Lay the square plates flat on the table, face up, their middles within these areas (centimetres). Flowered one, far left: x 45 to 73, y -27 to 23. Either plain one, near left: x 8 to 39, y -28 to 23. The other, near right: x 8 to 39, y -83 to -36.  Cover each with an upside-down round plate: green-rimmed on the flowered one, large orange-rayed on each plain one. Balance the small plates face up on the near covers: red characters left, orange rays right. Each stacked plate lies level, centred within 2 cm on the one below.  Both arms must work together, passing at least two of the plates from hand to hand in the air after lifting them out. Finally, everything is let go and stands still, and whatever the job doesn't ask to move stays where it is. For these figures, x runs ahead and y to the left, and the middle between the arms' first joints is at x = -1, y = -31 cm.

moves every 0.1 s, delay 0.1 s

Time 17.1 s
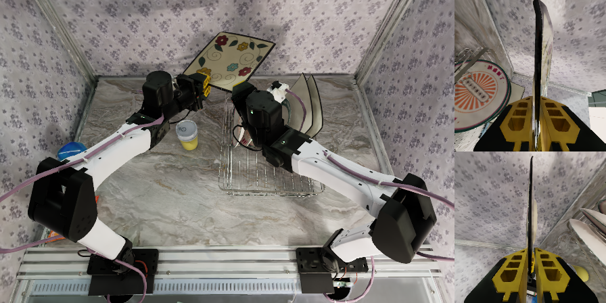C560 R510634380475515596537593495008 L487642394562515577492404525005

L500498500
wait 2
R499502500
R499502499
R499502499
R499502500
R499502500
R499502499
R499502500
R499502500499500499518
R499502499499500499518
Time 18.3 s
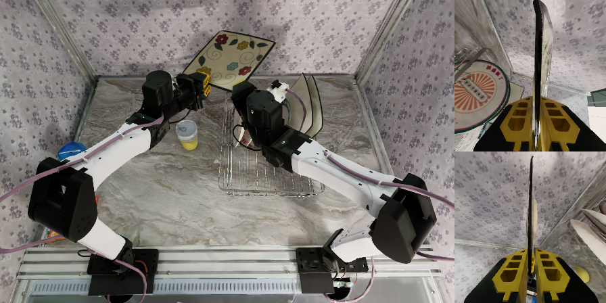C560 R510634380475514596537593496010 L487641394562515577492403525005

R499503500499500499514
R500506500 L499497500
R500506500 L499497500
R500506500 L499497500
R502506495 L499497500
R504505490498501498500 L499497500
R508505481497501498500 L499497500
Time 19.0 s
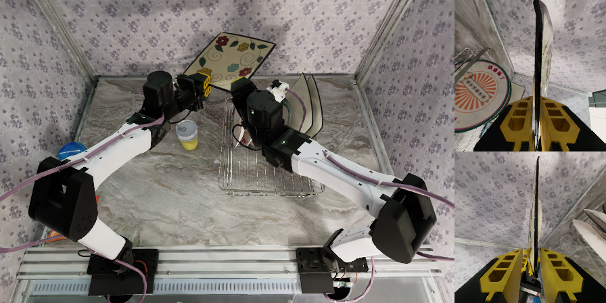C560 R510633380475512596537593497024 L487642394562516577492404526005

R511504472497501498500 L499497500
R514504461496500498500 L499497500
R516505454496500497500 L498497501
R520510456493497492500 L492501503501497501496
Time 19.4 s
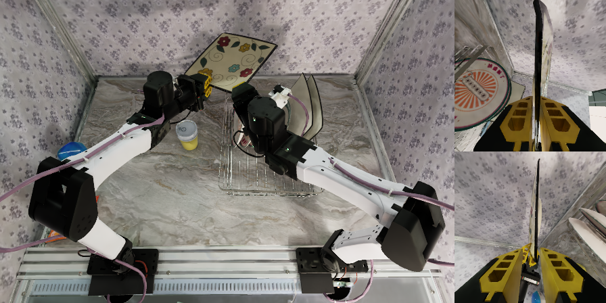C560 R510626368472509596535594501024 L488643394562517576494404526005

R527524462488496484500 L487503505501496501496
R537543475482496474500 L478507508500494501496
R541555482479494467500 L468513511499492502496
R542558488478493466500 L458519514498489503496
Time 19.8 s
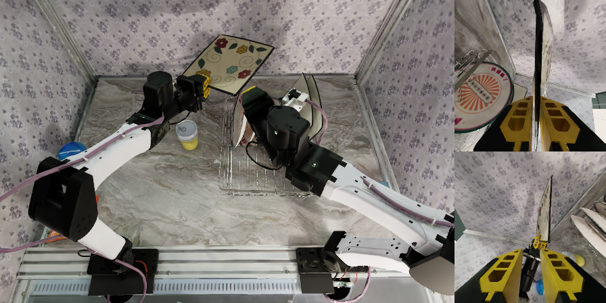C560 R517623361470514594542591500024 L484645396559519578495404527005

R541553490479492468500 L455520514497488503496
R535545489480492473500 L459518511498489503496
R534538488481491475500 L461517510499490503496
R535535488482492477500 L462517509499491503496
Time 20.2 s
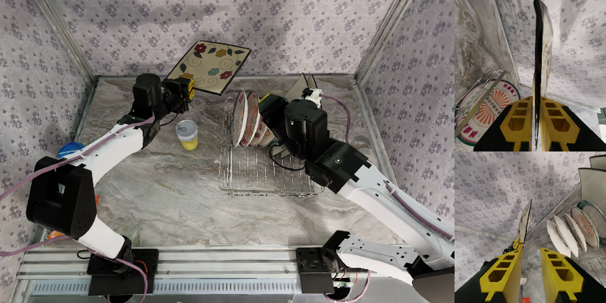C560 R528630361471532590561579491024 L471653400548525584497405530005

R537534487482492477500 L461517510499491503496
R538534486482492478500 L459517511498490503496
R538534485481492478500 L458520511498489503496
R538533484482492479500 L459523510497490503496
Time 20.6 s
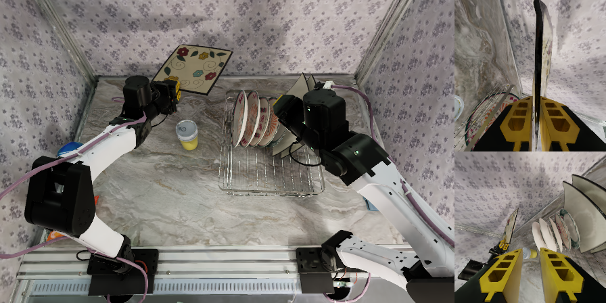C560 R539632361474545586574566488024 L458657404538529588498405532005

R537532482481492479500 L459525509497490503496
R538533482481492480500 L459525509497490503496
R537532482481492480500 L459523508498490504496
R537534483480493481500 L459522508498489504496
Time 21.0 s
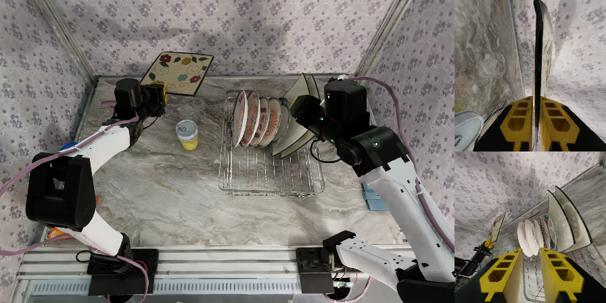C560 R550633361480555581584552486024 L445666407527536590499407537005

R536536484479492481500 L459521507499489504496
R535537485478493482500 L459521507499489504496
R532538487479493484500 L459522506499490504496
R529538488479494486500 L459523507500490504496
